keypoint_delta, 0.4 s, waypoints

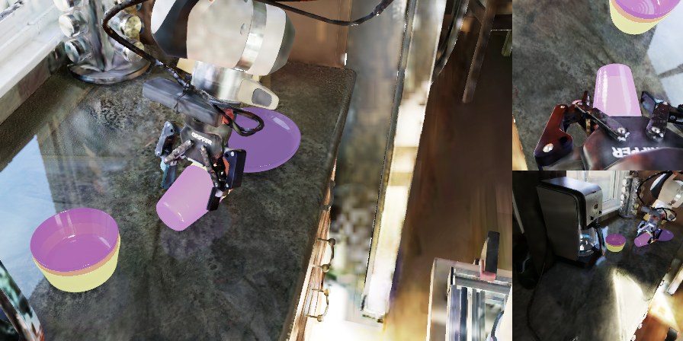R -105 648 751, -28 88 -38, -81 0 59, 88. Camera 883, 0 62 79, 100 0 0

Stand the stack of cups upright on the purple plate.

R502501499500500500500500500
